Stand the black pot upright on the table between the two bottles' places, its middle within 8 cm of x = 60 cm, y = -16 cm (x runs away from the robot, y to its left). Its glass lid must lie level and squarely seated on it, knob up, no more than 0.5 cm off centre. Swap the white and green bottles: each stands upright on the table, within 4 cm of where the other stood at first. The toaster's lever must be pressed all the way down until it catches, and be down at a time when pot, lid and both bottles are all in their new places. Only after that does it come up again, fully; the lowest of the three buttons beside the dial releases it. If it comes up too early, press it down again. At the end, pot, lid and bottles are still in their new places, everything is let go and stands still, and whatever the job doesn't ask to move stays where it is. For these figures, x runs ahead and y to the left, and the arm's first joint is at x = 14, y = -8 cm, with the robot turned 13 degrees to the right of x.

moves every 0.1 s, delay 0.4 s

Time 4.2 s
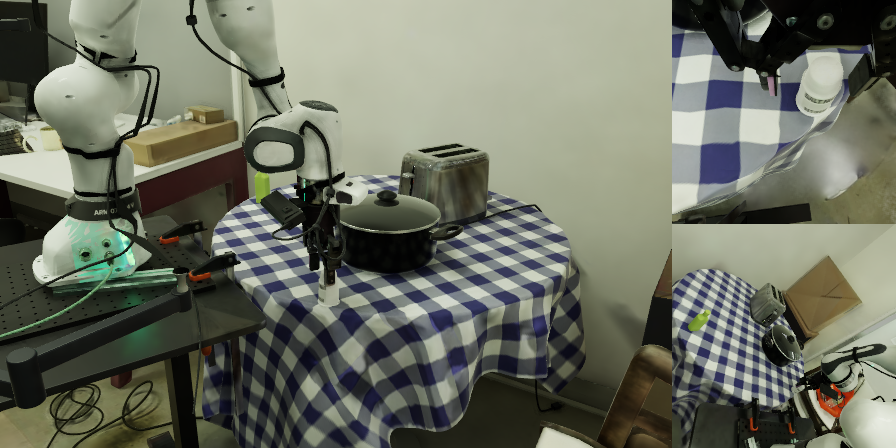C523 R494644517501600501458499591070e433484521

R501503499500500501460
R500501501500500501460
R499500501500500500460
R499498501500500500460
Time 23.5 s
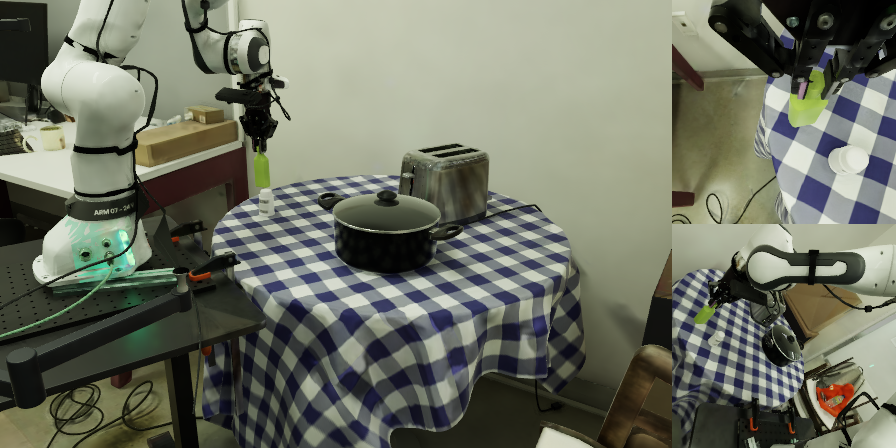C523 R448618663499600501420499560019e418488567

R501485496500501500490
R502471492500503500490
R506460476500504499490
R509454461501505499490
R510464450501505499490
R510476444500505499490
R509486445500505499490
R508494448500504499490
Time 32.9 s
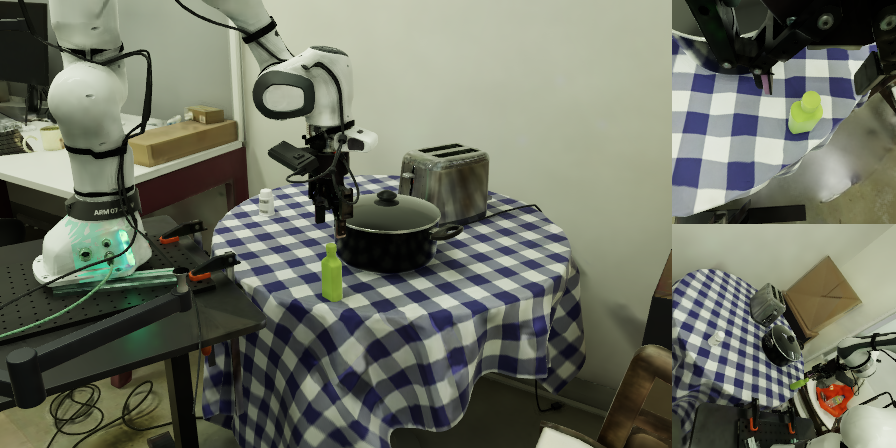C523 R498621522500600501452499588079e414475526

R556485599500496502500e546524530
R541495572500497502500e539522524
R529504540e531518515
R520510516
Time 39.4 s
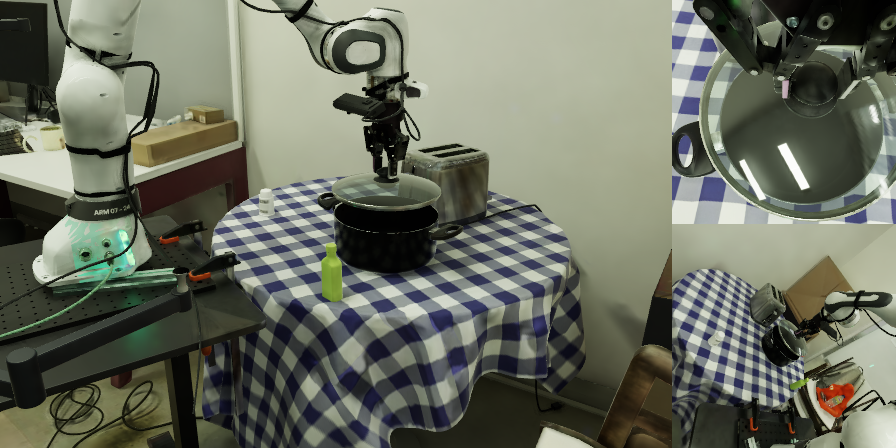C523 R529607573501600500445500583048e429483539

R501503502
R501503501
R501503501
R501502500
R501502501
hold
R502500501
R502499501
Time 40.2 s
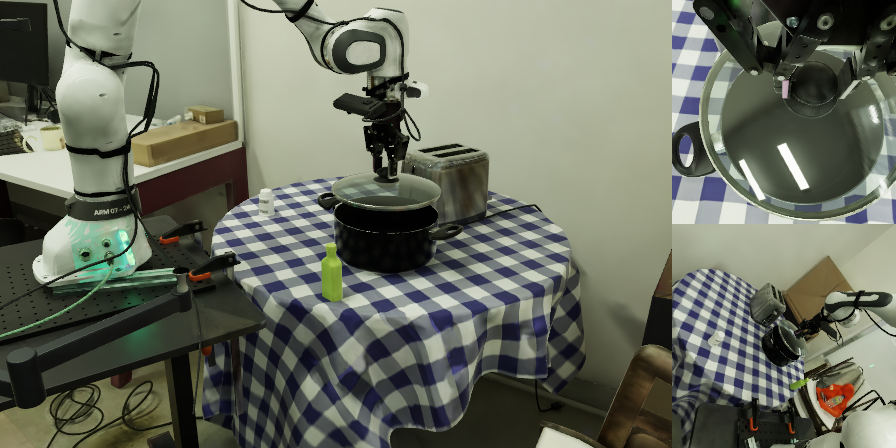C523 R529607573500600501445499583048e430483539

R502499500
hold
hold
hold
hold
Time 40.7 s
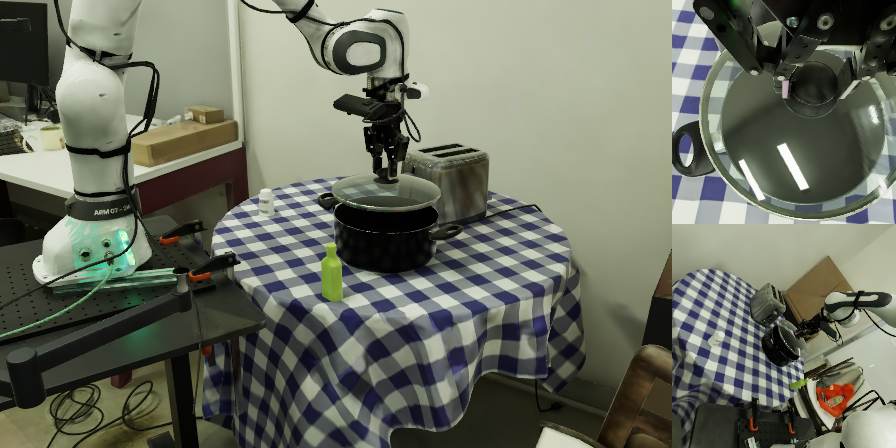C523 R529607573500600501444499583048e430483540

R492499509
R484497519500499500490
R474495528500498500490
R467493534
R461491534499499500490
R457488532
R456487529499499499490
R455486527
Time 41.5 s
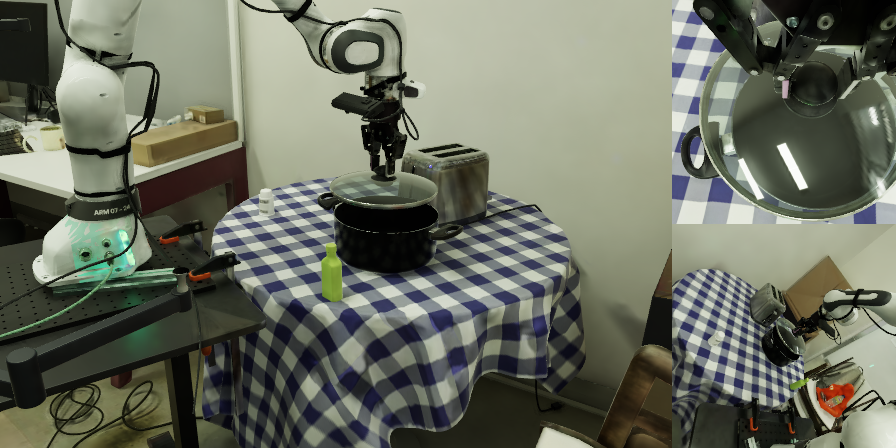C523 R527607578500600502442499582048e429483540

R455487525499499499490
R456488525
R457490525498500499490
R457491525498500499490
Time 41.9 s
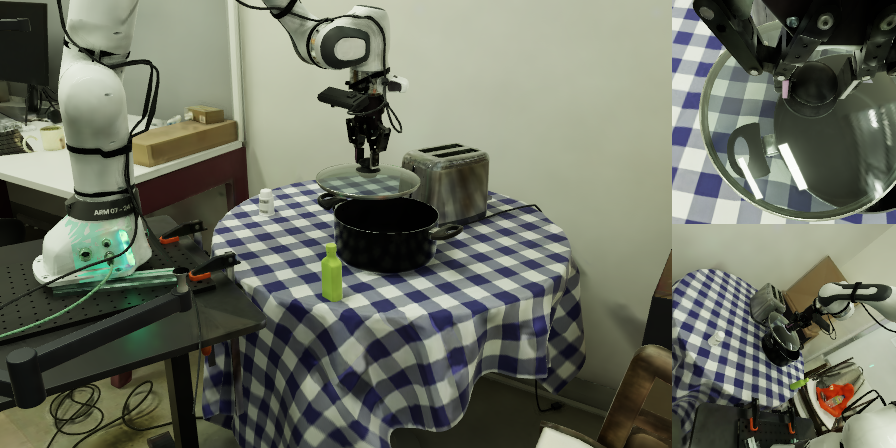C523 R520606590499600502440498580048e427482543

R462493528
R467494530498500498490
R477494532498499498490
R484495534498499498490
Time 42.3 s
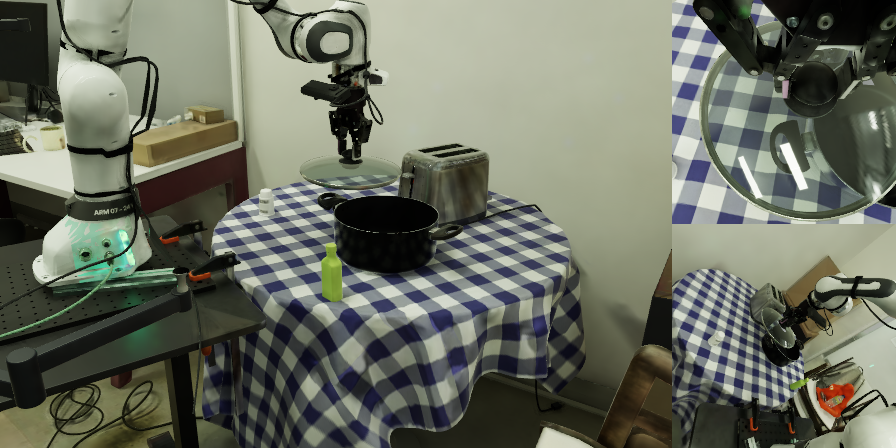C523 R508604602499600503438497578048e422480544

R494495537497499498490
R501497540497499498490
R506502543497499499490
R508506545497499499490
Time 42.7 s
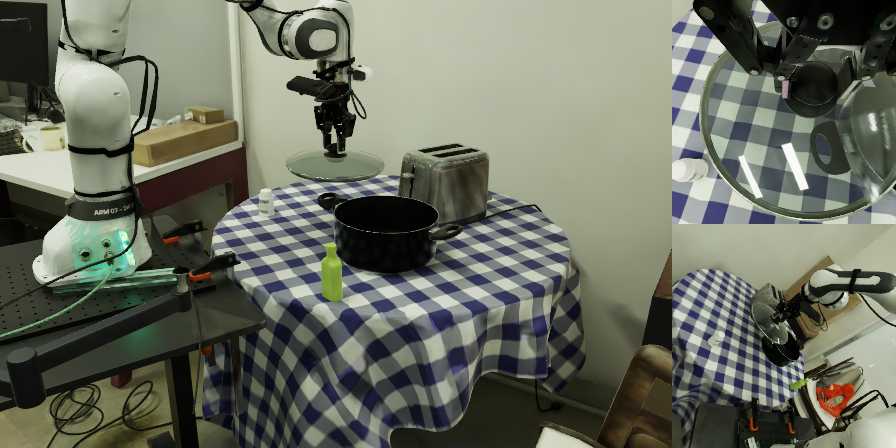C523 R500603614498600503436496577048e420479547

R509513544496499499490
R509518543496499499490
R509525540496499499490
R509530538497499499490
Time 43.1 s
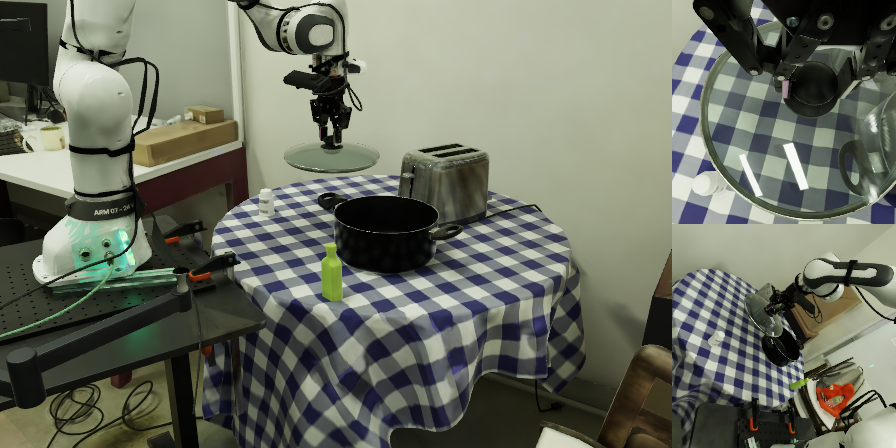C523 R498602626499600504434496575048e421481551

R508535533497499499490
R508538530497498499490
R508541527497498498490
R508543526497498498490
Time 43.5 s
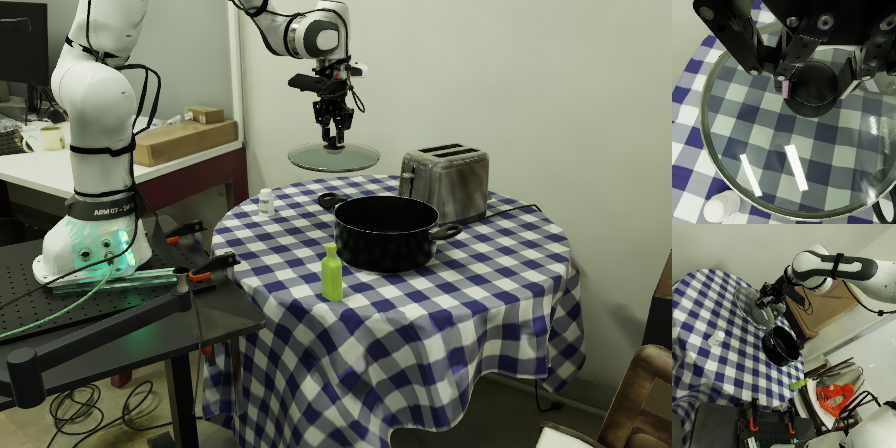C523 R500606639499600504432496573048e427487558

R508545525498499497490
R508546524498499497490
R508547522499499496490
R508548520499499496490
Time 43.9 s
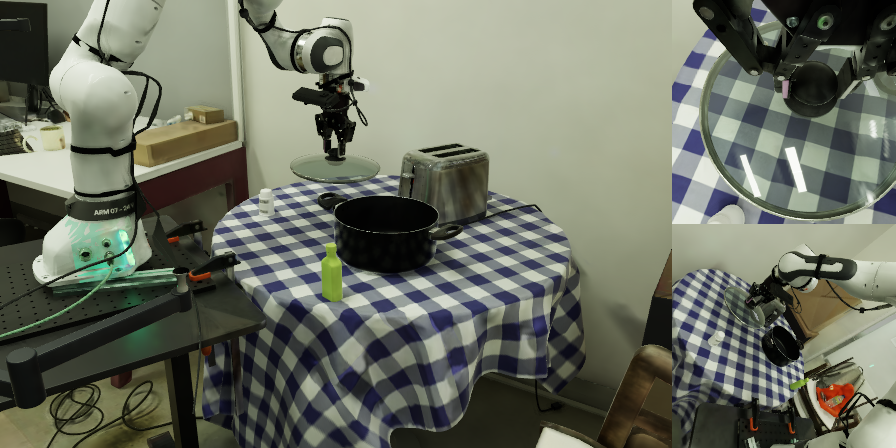C523 R501617647497600503430496571048e434496565

R508546516499499496490
R507544512498500496490
R506535509498500496490
R506527506498500496490
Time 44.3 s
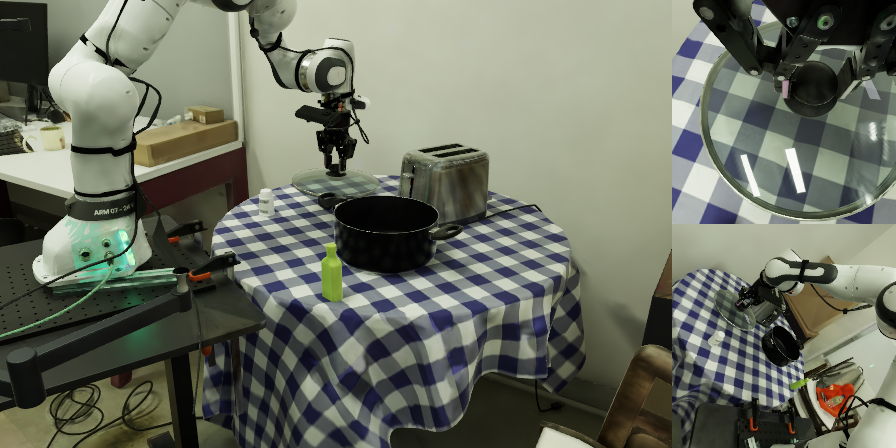C523 R501630653496600502428496570048e439505570

R505515505498500496490
R505507504498500495490
R503503502498501496490
R502503501498501496490
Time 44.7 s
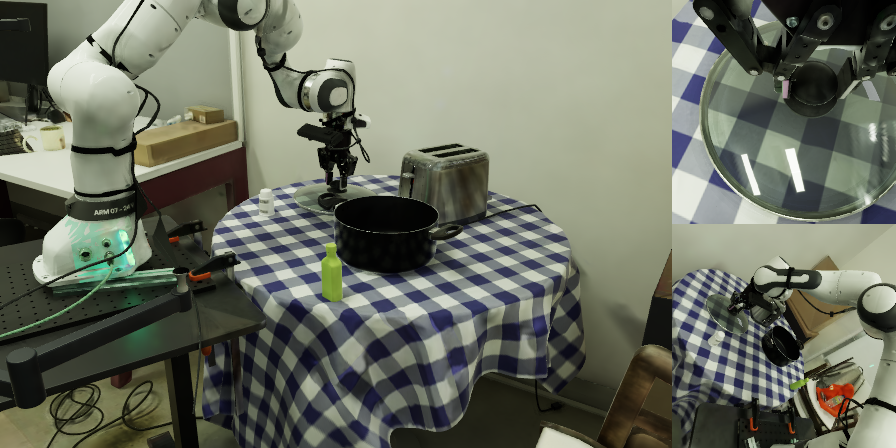C523 R502641655496600502428495569048e442513574

R501503500498501496490
R501503500498500496490
R500503501499500497524
R500502501499500498524
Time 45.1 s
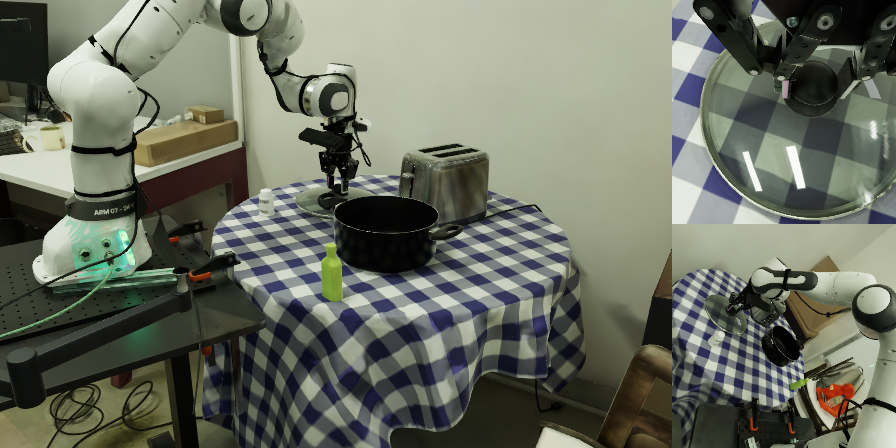C523 R503644656496600502428496569048e443516576

R500501500500500499524
R500501498500500499517
R499503495499500500507
R497504494
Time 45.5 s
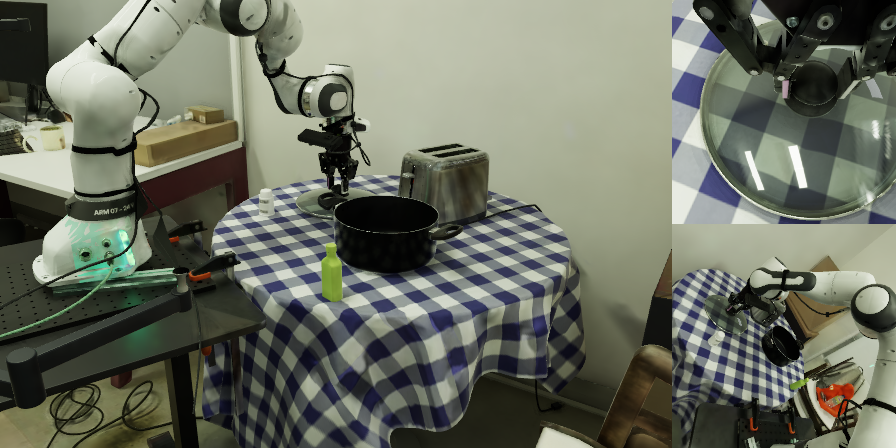C523 R503645657499600501428498569051e442516577

R496504495
R495503496
R496503497
R497501498
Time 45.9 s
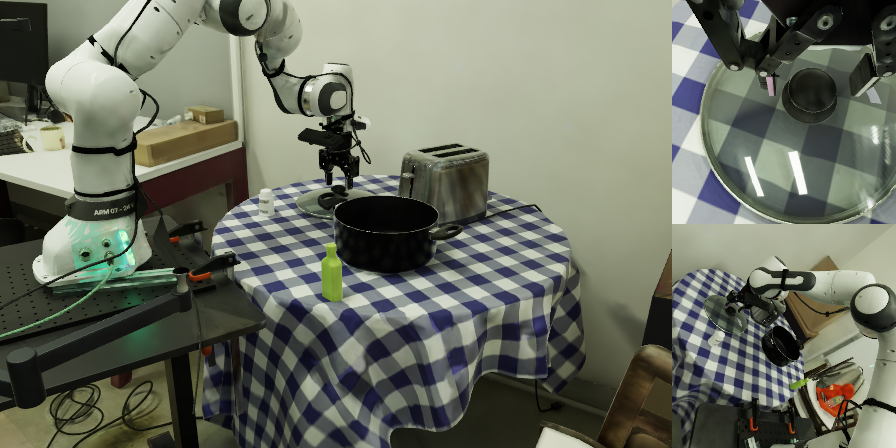C523 R504644658501600501428499569072e442516577

hold
hold
R500486500
R500474500
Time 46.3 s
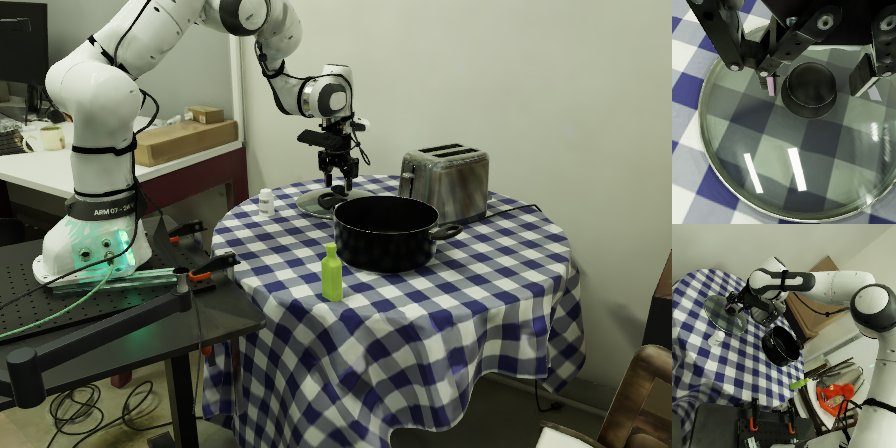C523 R504645657500600501428500569071e442516577

R500460500500500500475
R498451498500500501475
R495460496499500502478
R492473495499500502488
R491487495
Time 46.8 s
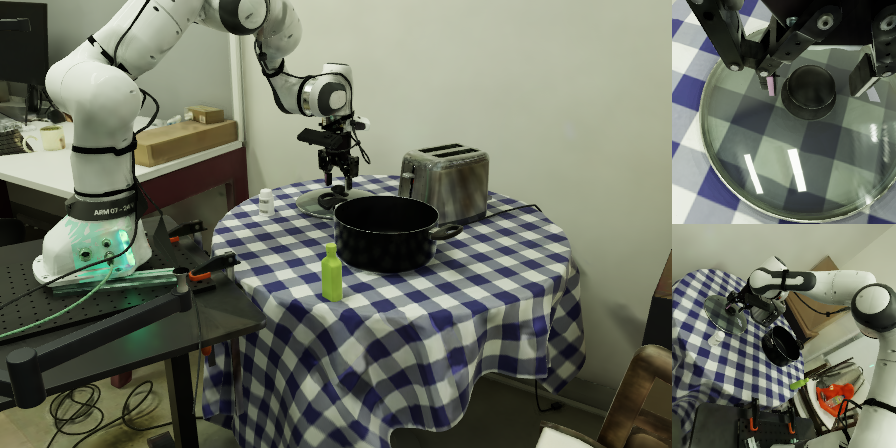C523 R504644657500600501428500569071e442515577

R491496495500500503500
R492499496500500503500
R493498497500500503500
R495496498
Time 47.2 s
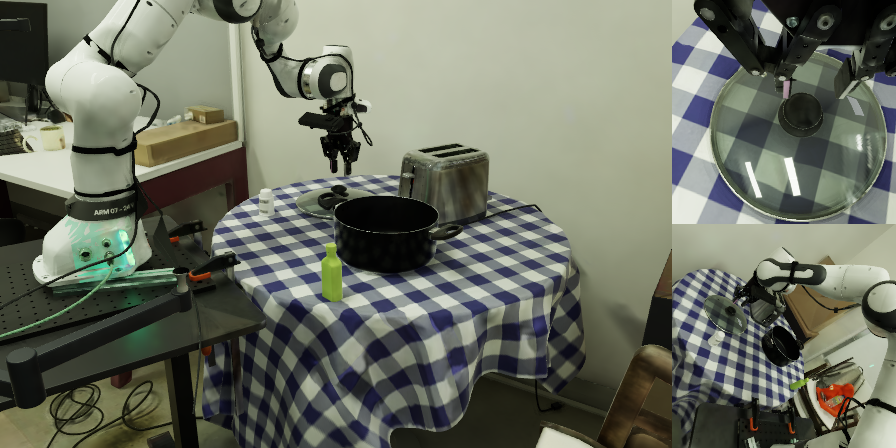C523 R506633658503600501428501569046e439510575

R496495499
R498495499
R499497499
hold
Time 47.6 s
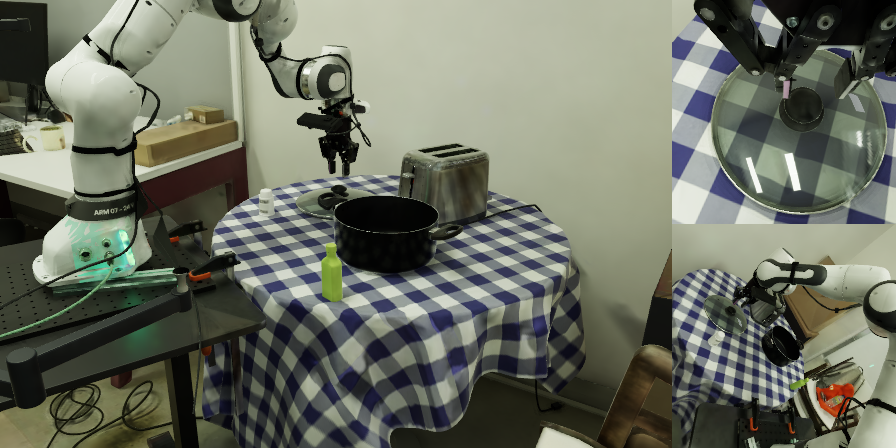C523 R504633657502600501428501569046e439509574

hold
hold
hold
hold
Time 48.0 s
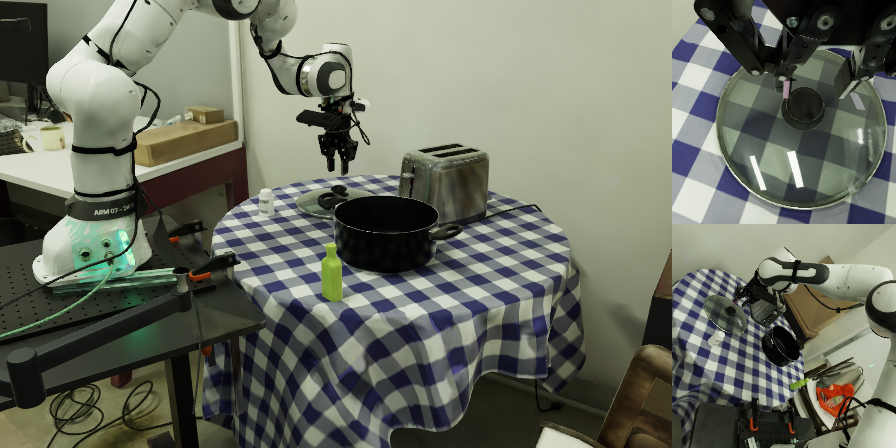C523 R503631657500600501428499570046e439508574

hold
hold
hold
hold
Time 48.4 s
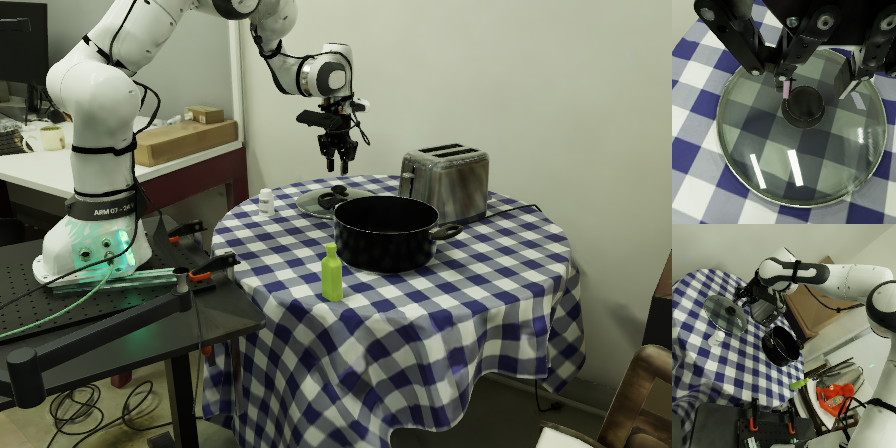C523 R503632656500600501428499569046e439508573

hold
R522491470500513500500e502490488
R561471397499541499500e501466459
R559471399499539499500e500466460
R570454343499557499500e493448437
R540464385500543499500e489458453
R523466393500543499500e482460457
R503478439501528499500e483473475
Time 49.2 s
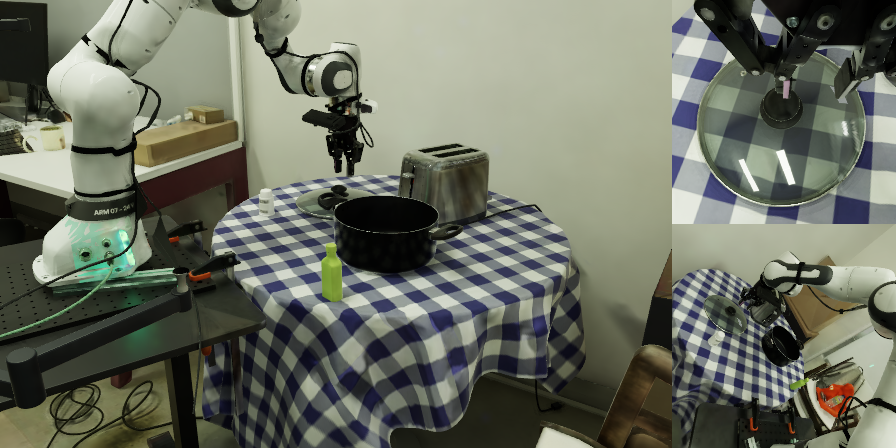C523 R512630645500600501441499581046e440505570

R493488472500517499500
R491495495500508499500
R493499504500504499500
R497500504500503498500
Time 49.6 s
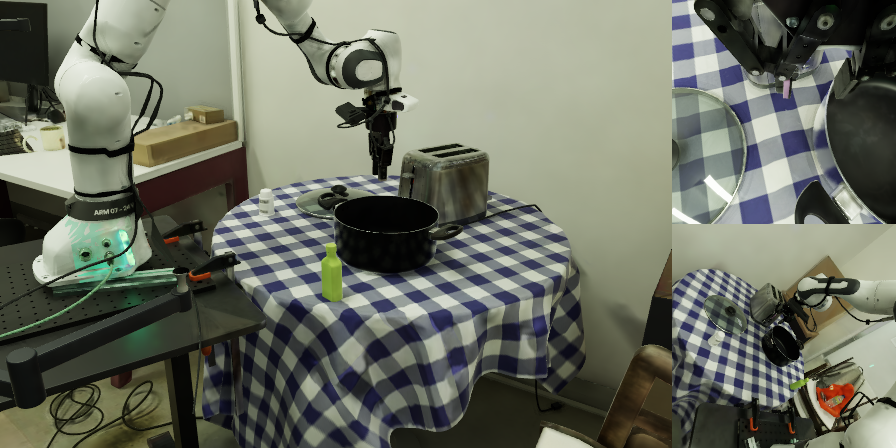C523 R529619606500600500482500598046e440495555

R499500502500503498500
R501499501500502498500
R502498499
R502498499
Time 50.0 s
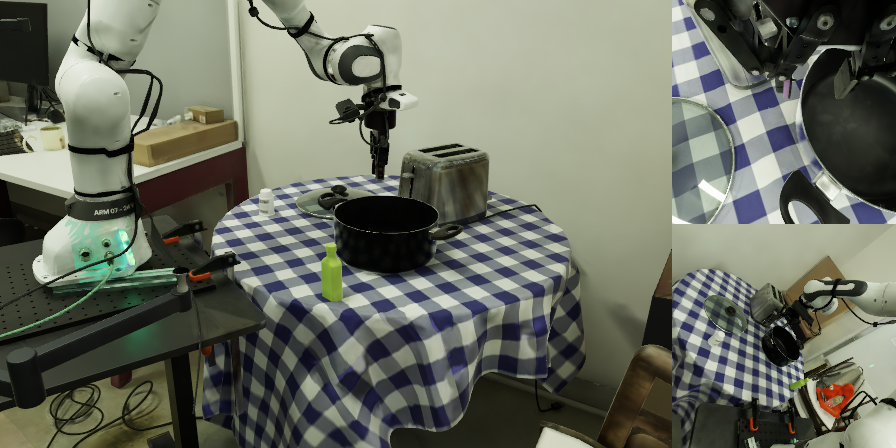C523 R527617602499600500490500600046e437492552

R502498499
hold
hold
hold
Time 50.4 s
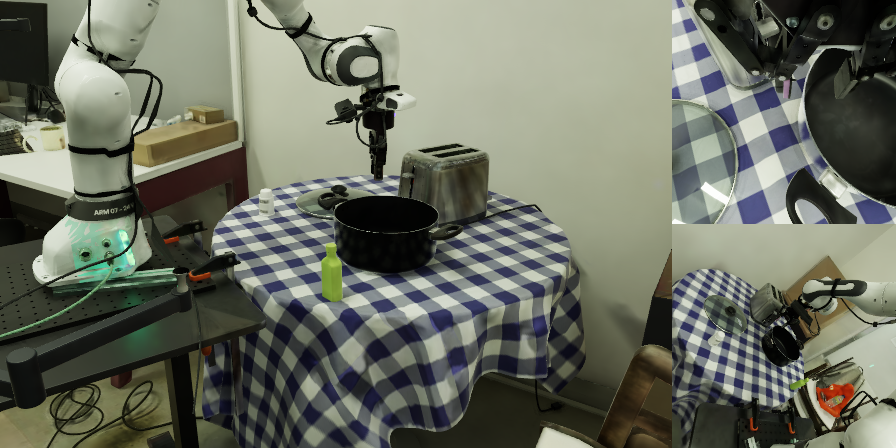C523 R527617602500600501492499600046e437492553

hold
R500512500
R501523500
R501535501
R502544503
R504546504
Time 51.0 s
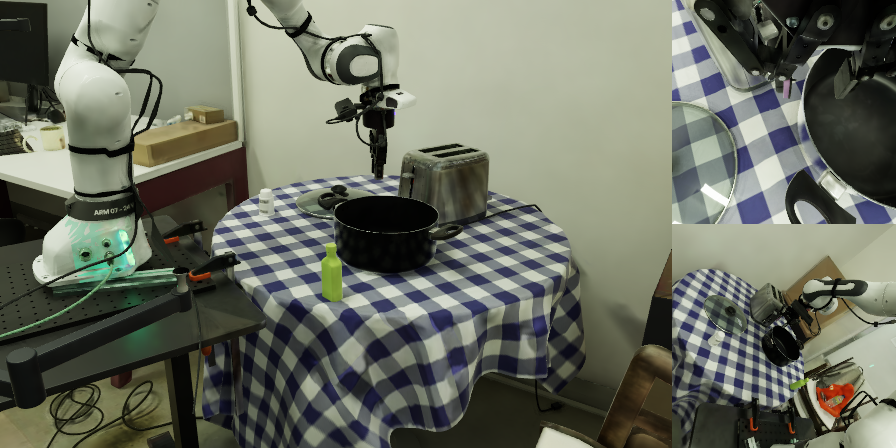C523 R527617602500600501493499600046e436491553

R505544504
R506535504
R507526504
R508516504
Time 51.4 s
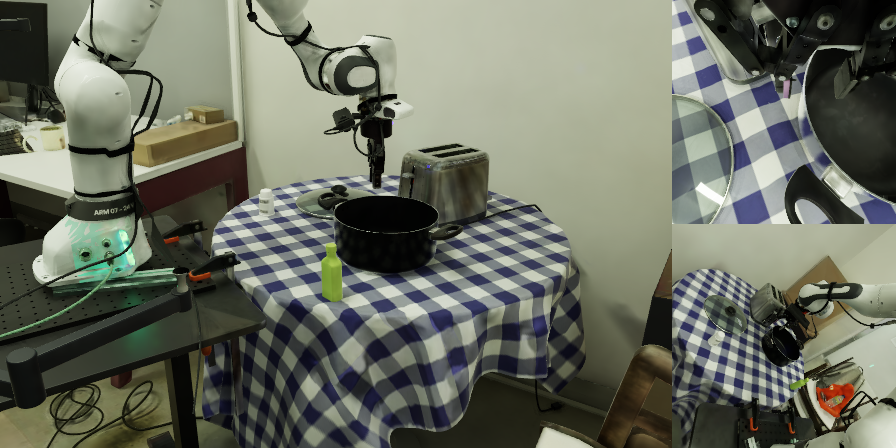C523 R526624602501600501492499600046e438493554

R509509504
R509506504
R509505504
R508506504
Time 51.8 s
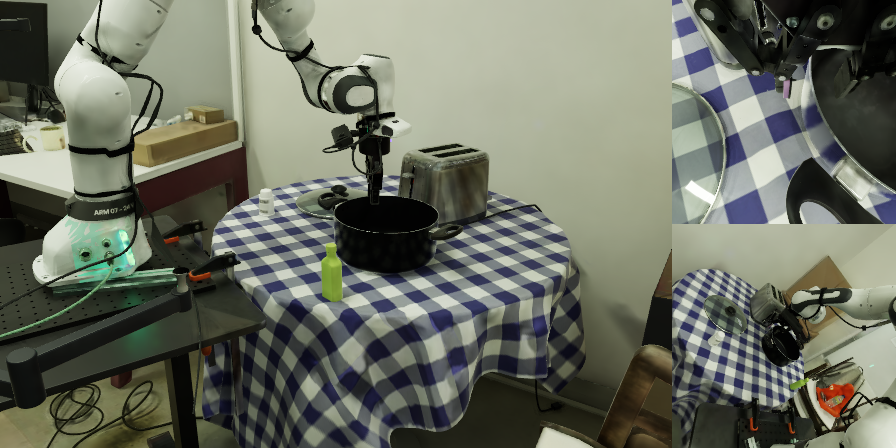C523 R525633602500600501492499600046e442497556

R506506502
R503505501500500500460
R501502500500500500460
R500499499500500500460
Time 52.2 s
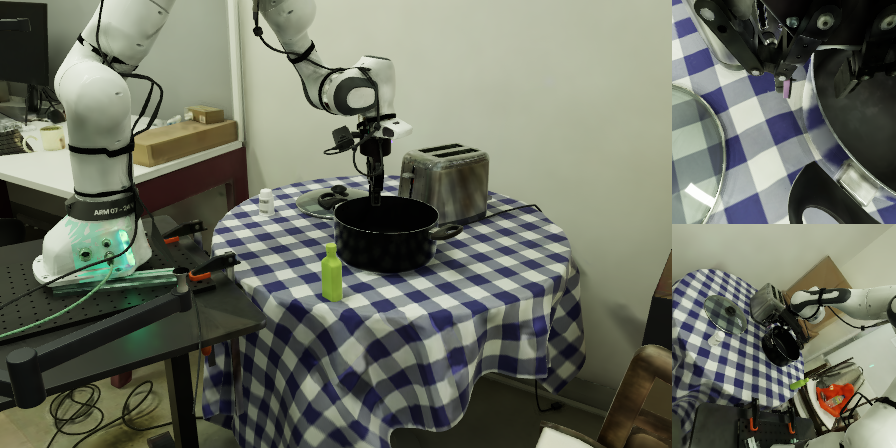C523 R526634603501600501492499600046e442498556

R499498499500500500467
R499497499500500500478
R498498499500500500487
R498498499
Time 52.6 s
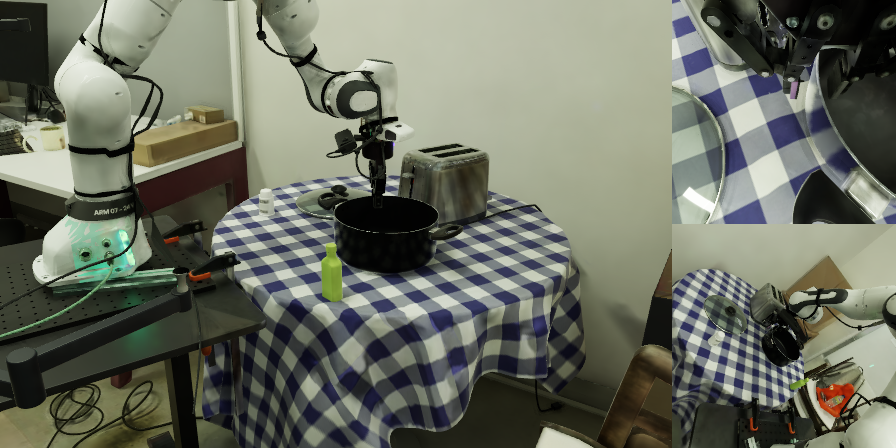C523 R527636603501600501492499600033e444500557

R498498499
R497498499
R497498499
R497498499
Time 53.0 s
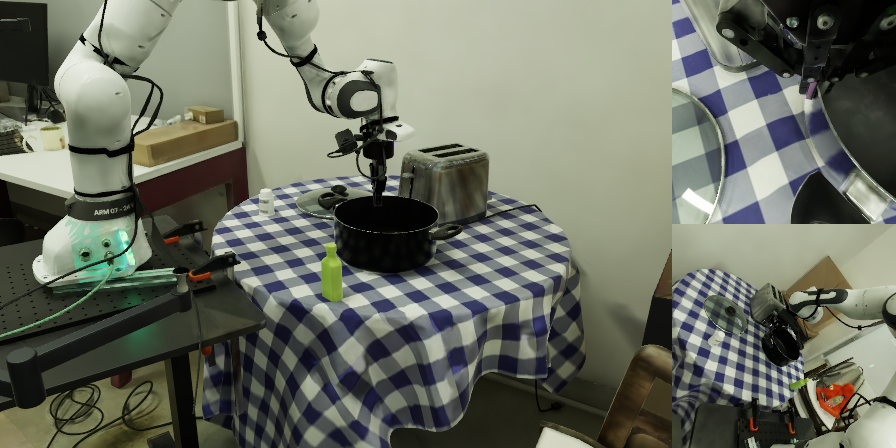C523 R528636603501600501492500600004e444500557

R497498499
R497498499
R497485499
R497471499
R497456499
R496445500
R496454500
R496466499
R495479498
R495488498
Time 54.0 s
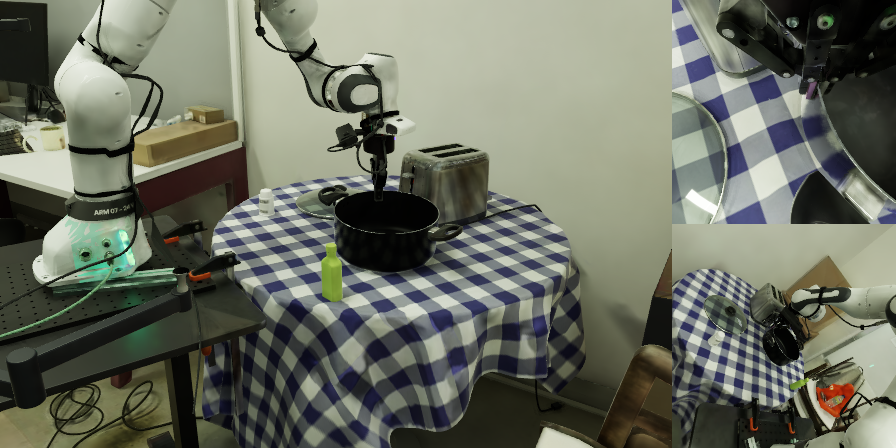C523 R528631603501600501493500600004e442498556

R496491498
R497490499
R499489500
R499490500
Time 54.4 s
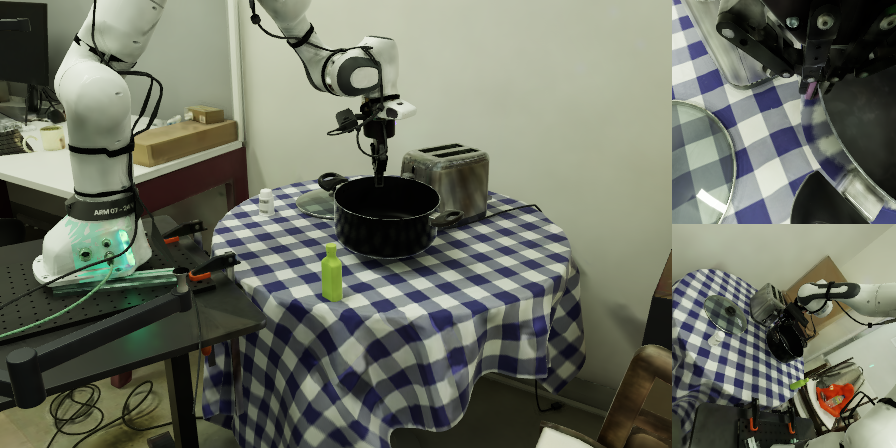C523 R528623603502600501493499600004e439494554

R499493500
R499497500
hold
R500503500
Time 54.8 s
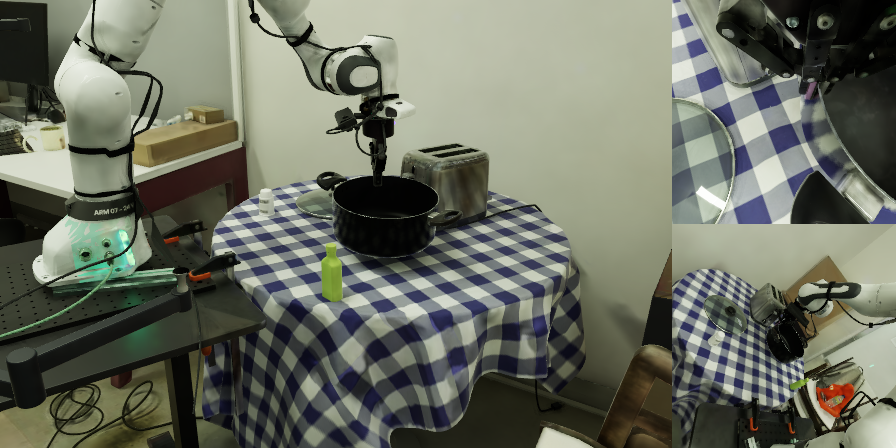C523 R527622603501600500493500600004e438494554

R500503500
R501502501
R502502501
R502501501
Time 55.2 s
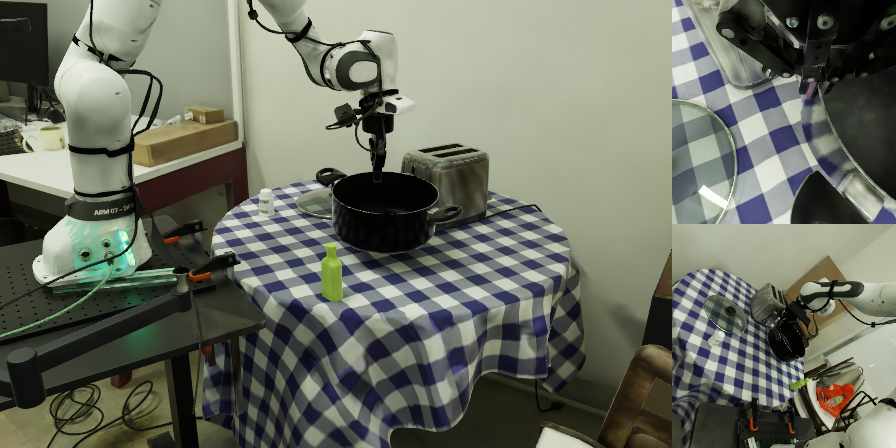C523 R527620603501600500493500600004e437492554

R503501501
R503501501
R503501501
R490502505
R478503508
R465504511
R456503512
R451500512
R449498511500501498496
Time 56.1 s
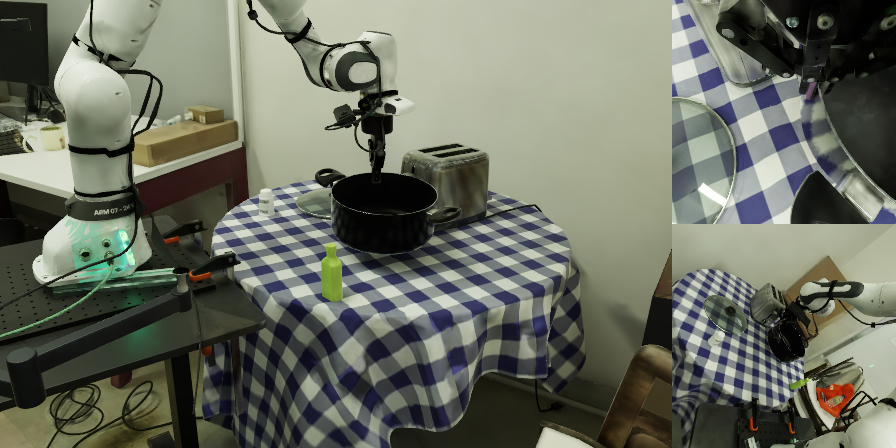C523 R526621603500600500492500600004e437492554

R448496509
R449496508
R450496507
R451497506
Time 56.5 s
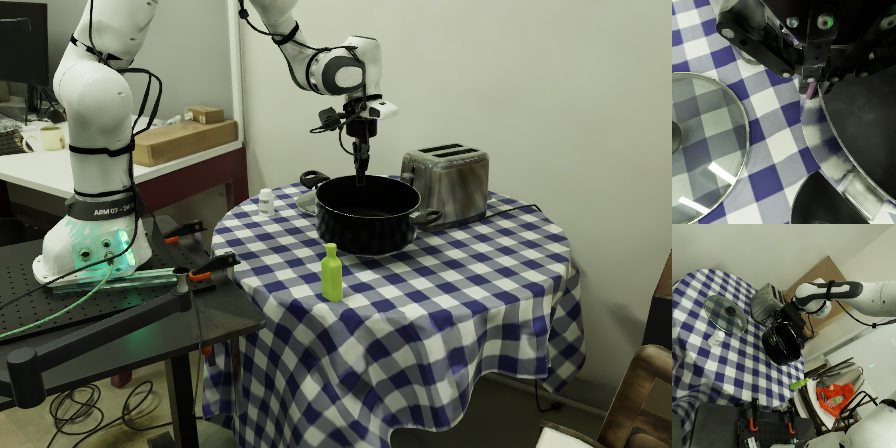C523 R517623607499600501490499600004e435491555

R452497506
R452497506500501497496
R452498506
R453499506
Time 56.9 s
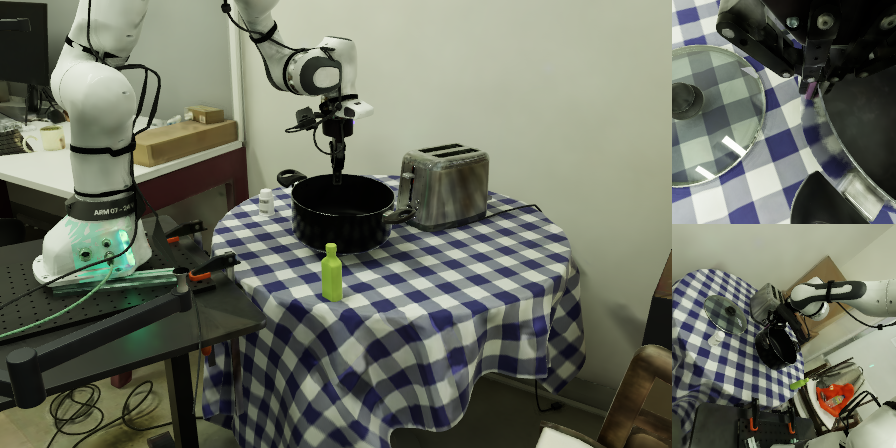C523 R501624612498600501490499599004e428486555

R454504506499500497496
R456508506
R466517504
R475524502
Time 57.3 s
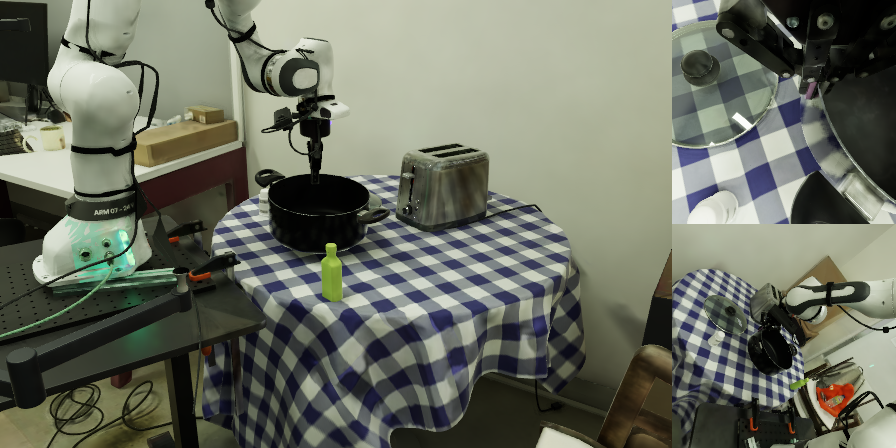C523 R487625616498600501490499599004e423483555

R487523500
R495522499
R500516500
R502511500
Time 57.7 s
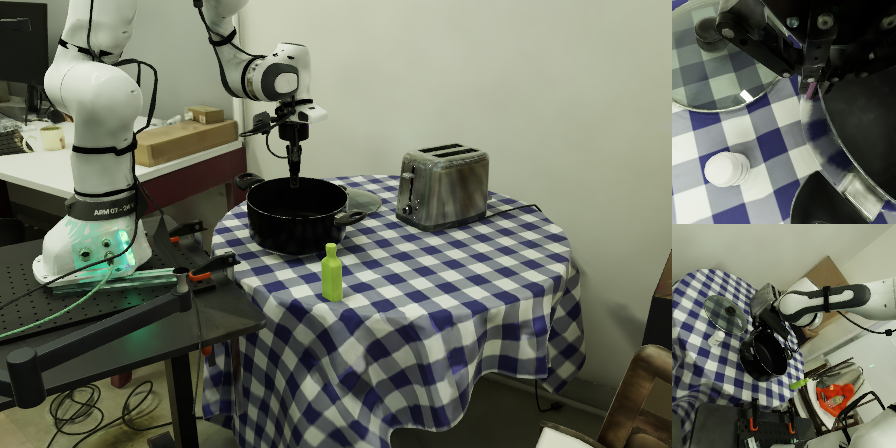C523 R474629618499600500489499599004e419482556

R502509500
R502508500
R502508500
R502508499
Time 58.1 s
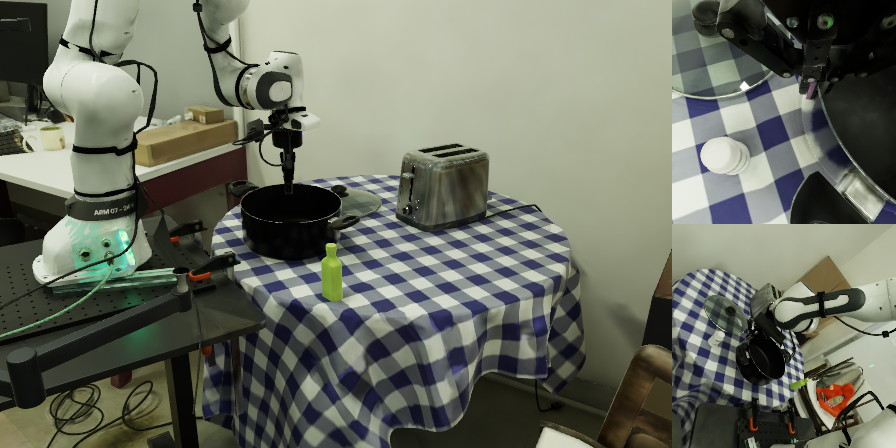C523 R471633618499600500489499599004e420483558

R501507499500501499536
R501505499500500500536
R500503499500500500534
R499501500500500500524
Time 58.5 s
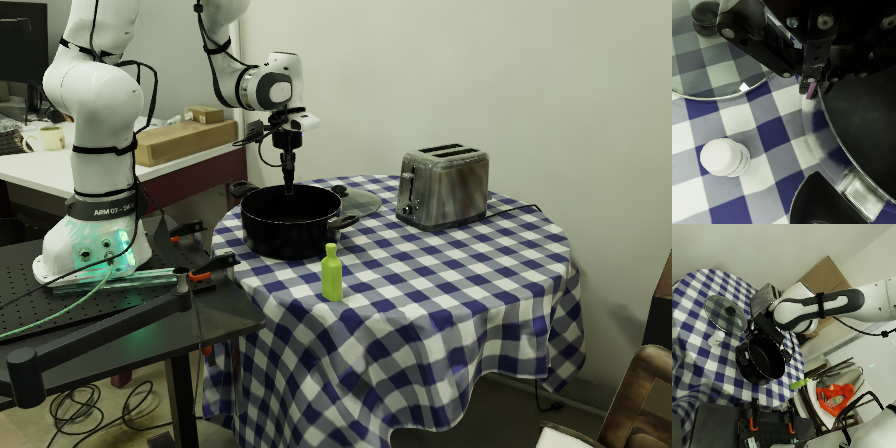C523 R471633618500600500489500599004e420484558

R498500501500500500515
R498500501500500500505
hold
hold
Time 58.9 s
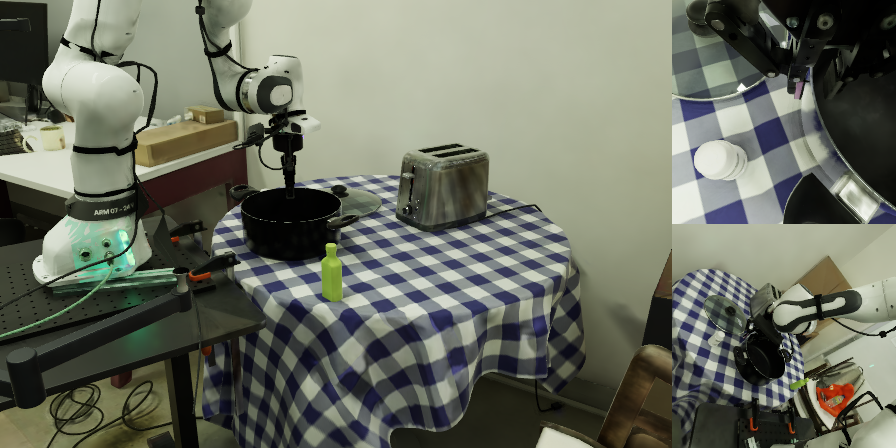C523 R472635618501600500490500599025e421484559

hold
hold
hold
hold
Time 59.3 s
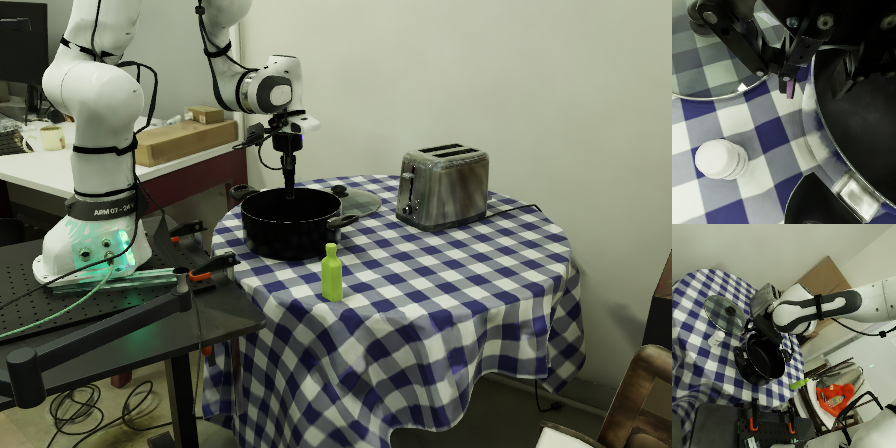C523 R472635618501600500490500599040e421484559

hold
R500486500500500500538
R500472500500500500538
R500457500500500500536
R498444498500500501526
R496453497499500502517
R494466496500500502507
R492481495
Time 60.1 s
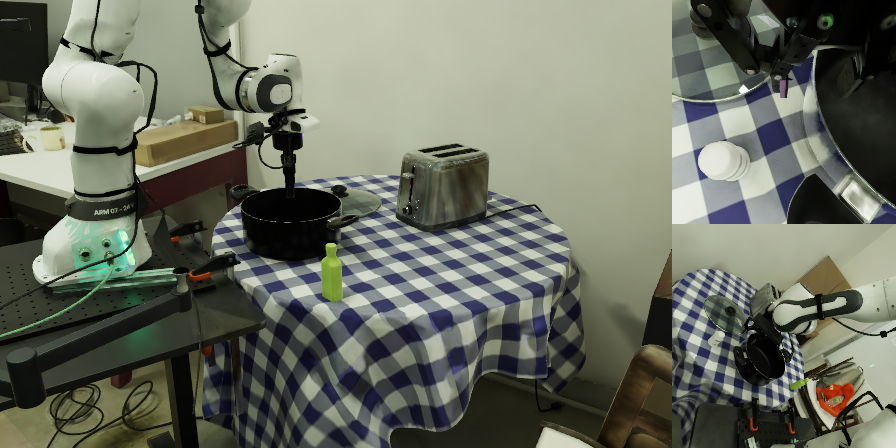C523 R472634619501600501490499599052e420484559

R492492494499500503500
R492495494499500504500
R493495495499500503500
R495494497
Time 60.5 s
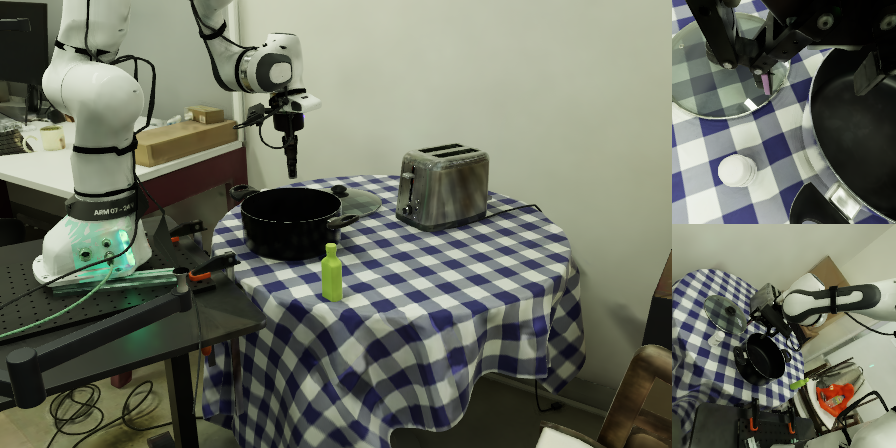C523 R474622620504600501490499600079e415479553

R497494498
R499495498
R499497498
hold
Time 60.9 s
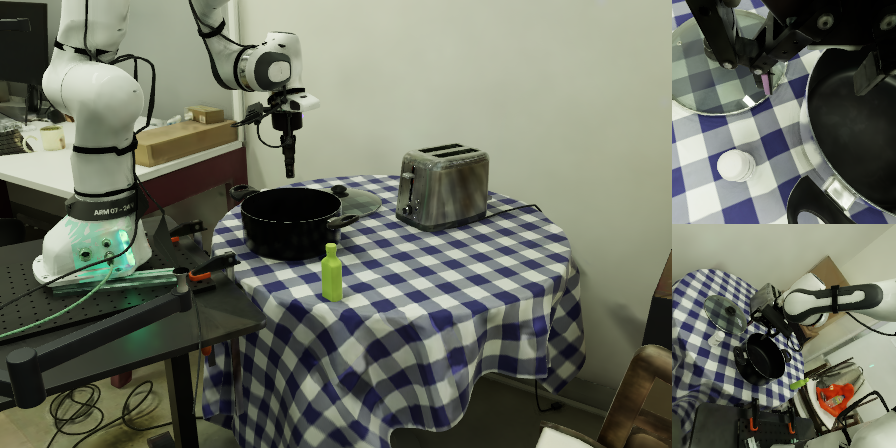C523 R472622619502600501491500600079e414479552

hold
hold
R501501501
R501501502
